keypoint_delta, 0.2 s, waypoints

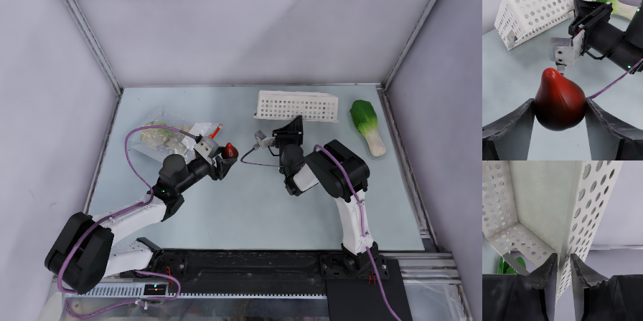R 174 814 633, 6 -9 99, -12 -99 -8, 14. L -61 768 470, 74 6 67, 67 0 -74, 49. Camera 958, -2 86 50, 100 3 0

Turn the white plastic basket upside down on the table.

R504496491504492500511501500 L500499500496499505504499495
